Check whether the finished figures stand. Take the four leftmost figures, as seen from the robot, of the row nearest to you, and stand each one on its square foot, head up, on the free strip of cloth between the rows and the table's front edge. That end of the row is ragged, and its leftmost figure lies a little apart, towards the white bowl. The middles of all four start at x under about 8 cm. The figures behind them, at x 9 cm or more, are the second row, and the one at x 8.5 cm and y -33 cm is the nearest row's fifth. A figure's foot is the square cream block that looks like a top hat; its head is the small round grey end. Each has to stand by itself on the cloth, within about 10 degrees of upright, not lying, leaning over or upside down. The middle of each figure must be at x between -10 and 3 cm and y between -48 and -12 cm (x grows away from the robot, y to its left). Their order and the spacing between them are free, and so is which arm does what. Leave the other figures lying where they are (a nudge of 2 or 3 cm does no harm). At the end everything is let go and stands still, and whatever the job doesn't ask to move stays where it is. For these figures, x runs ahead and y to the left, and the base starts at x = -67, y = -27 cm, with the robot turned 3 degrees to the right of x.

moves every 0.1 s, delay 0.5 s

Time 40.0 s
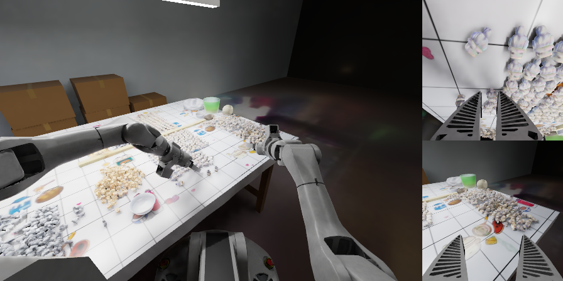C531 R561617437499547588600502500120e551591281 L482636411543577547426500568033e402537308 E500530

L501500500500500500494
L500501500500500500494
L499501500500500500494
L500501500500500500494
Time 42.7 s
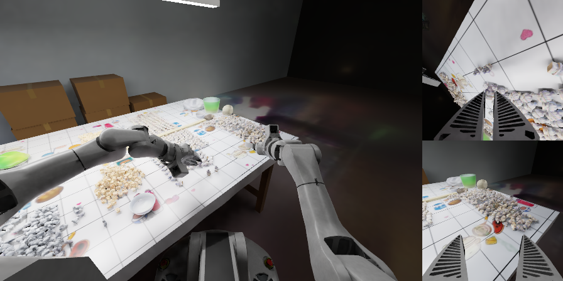C531 R561617437499547588600502500120e551591281 L486622407546565560424564488019e393551292 E500530

L507520480480465456500
L507519484481467455500
L507519487481468454500
L507516491483473459500
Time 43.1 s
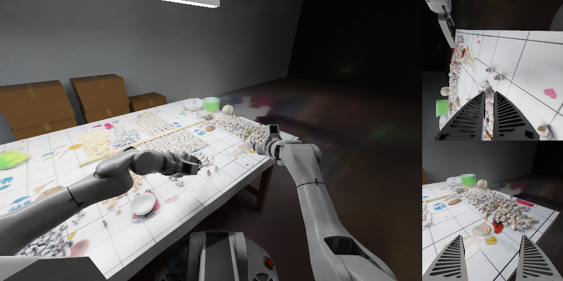C531 R561617437499547588600502500120e551591281 L487623401544558568487580441019e394566278 E500530

L506514493486478465500
L504509497491485476500
L504507497494491485500
L501502499497496493500
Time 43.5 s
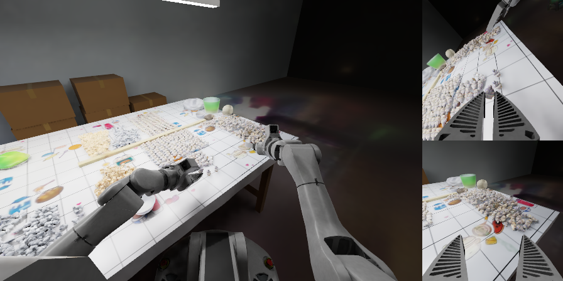C531 R561617437499547588600502500120e551591281 L487627396542550576560547435019e406586261 E500530

L499501500499498497500
hold
hold
L499499502
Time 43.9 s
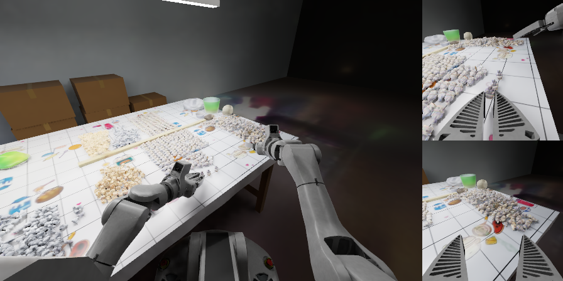C531 R561617437499547588600502500120e551591281 L489632394541545579587506451019e422597249 E500530

L498499502
L499498501
hold
hold
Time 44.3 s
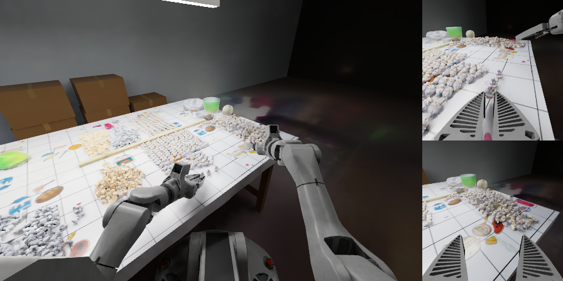C531 R561617437499547588600502500120e551591281 L489632394541545579588501453019e425598247 E500530

hold
hold
L500505501
L499510501
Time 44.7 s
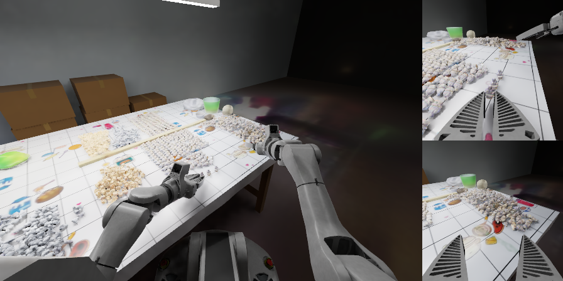C531 R561617437499547588600502500120e551591281 L489632394541545579589501453019e425598247 E500530

L499510500
L500508499
L501504500499500500522
L501502500499500500522
L501501500500500500514
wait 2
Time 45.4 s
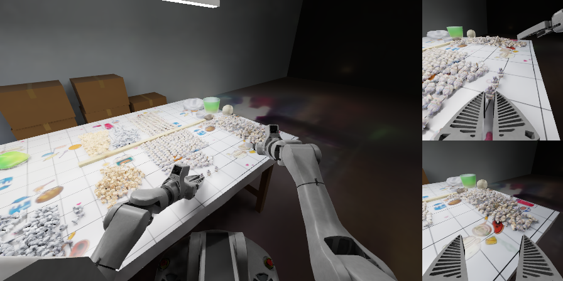C531 R561617437499547588600502500120e551591281 L488635394541544580589501454019e425598247 E500530

hold
hold
hold
hold
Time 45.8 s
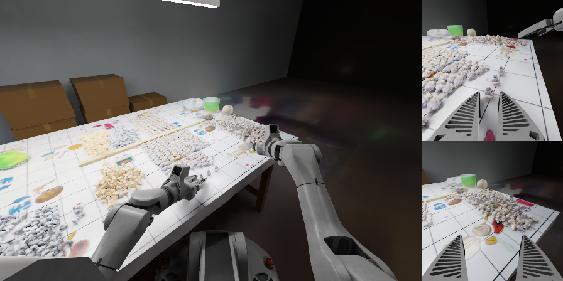C531 R561617437499547588600502500120e551591281 L488635394541545579589501454039e425598247 E500530

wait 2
L500499499
L499498499
L499497498
L498496497
L497494496500502502500
L495492496501503504500
L494489496503508511500
L494488496505513517500
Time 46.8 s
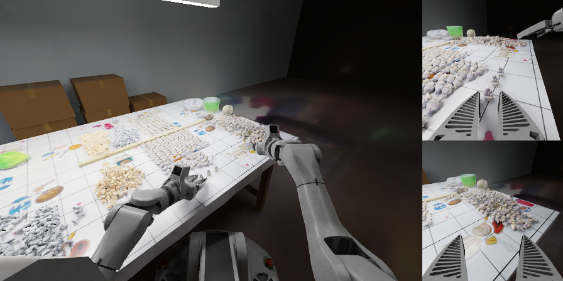C531 R561617437499547588600502500120e551591281 L489635394541544580589501454040e425598247 E500530

L491485496509522525495
L488483497513528531495
L483482499517533536495
L482483500519537538500
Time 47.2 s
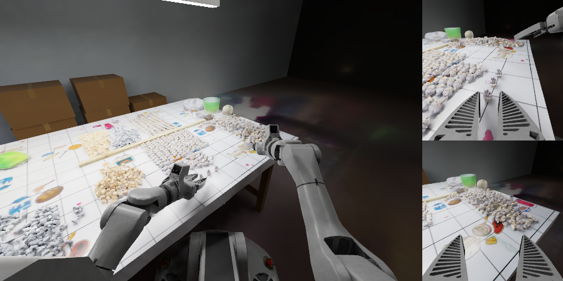C531 R561617437499547588600502500120e551591281 L488632392543545578587505450040e421596248 E500530

L478486502520539538500
L476487503521540537500
L474489503522542535500
L476488505522541531500
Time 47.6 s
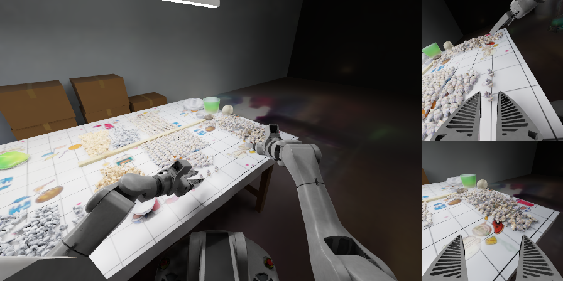C531 R561617437499547588600502500120e551591281 L487628389550551570559539429034e404585257 E500530

L481490506514526519500
L483489507514525517500
L488496503510520513500
L486491505514528516500
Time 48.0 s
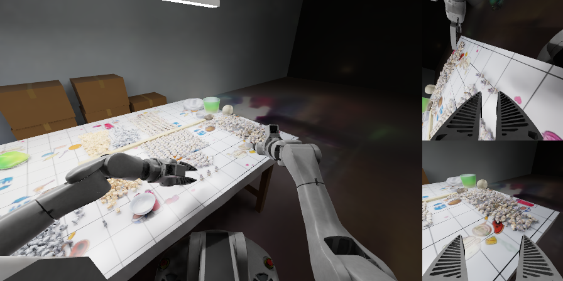C531 R561617437499547588600502500120e551591281 L482624388557561554488572432033e388563269 E500530

L482495504520540521500
L481492504523548523500
L482493502522551522500e515464543
L482498499523556523500e513449541
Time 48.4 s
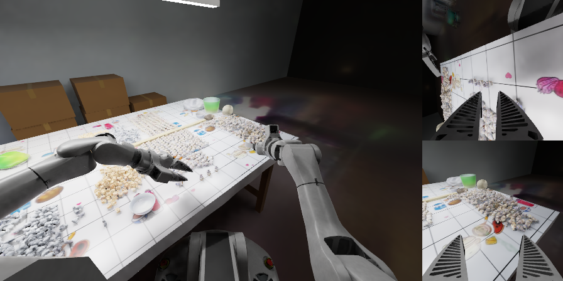C531 R561617437499547588600502500120e551591281 L475624387559568543443573462033e386552279 E500530

L477501498525564524500e514441540
L471501497528574526500e517440539
L470498494527573525500e517445535
L470499486524571524500e518452531
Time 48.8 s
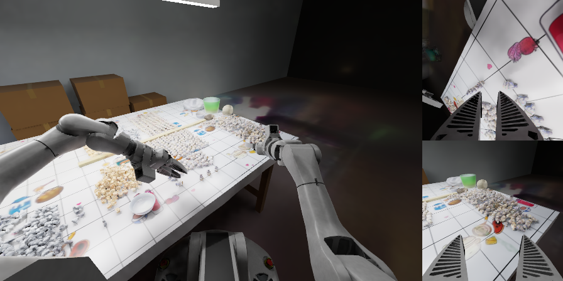C531 R561617437499547588600502500120e551591281 L469624389559574532420559512033e390545290 E500530

L471500479519566523500e518457527
L474500478516559520500e520455526
L484493490512542513500e520460522
L494483508511526506500
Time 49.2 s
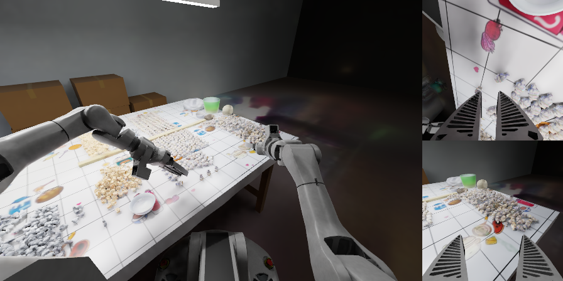C531 R561617437499547588600502500120e551591281 L469627392560576525426540554033e393536299 E500530

L501485514509517502500
L502493509507515502500
L504491509506513501500
L505492507505511500500
